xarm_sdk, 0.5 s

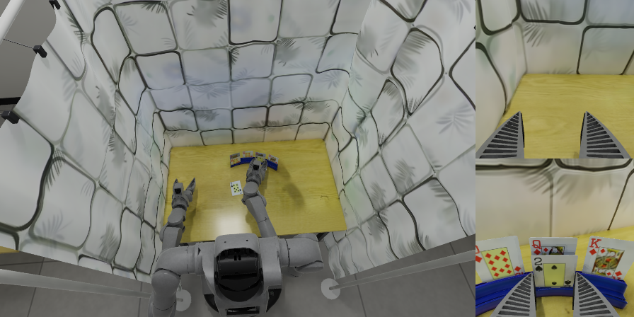R 613 -156 47, 82 -26 -50, -30 -95 1, 59. L 494 273 101, 86 0 -50, 1 -100 1, 89. Camera -147 -12 1447, 49 -1 -87, -6 -100 -3
right.set_servo_cartesian([612.7, -156.4, 47.5, 179.1, -59.7, -16.8])
right.set_gripper_position(418)
left.set_servo_cartesian([493.5, 273.1, 100.7, 179.4, -59.8, 1.0])
left.set_gripper_position(631)

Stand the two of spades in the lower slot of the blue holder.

right.set_servo_cartesian([612.7, -157.0, 47.3, 179.1, -59.7, -16.7])
right.set_gripper_position(503)
left.set_servo_cartesian([493.6, 273.0, 100.8, 179.4, -59.8, 1.0])
left.set_gripper_position(638)
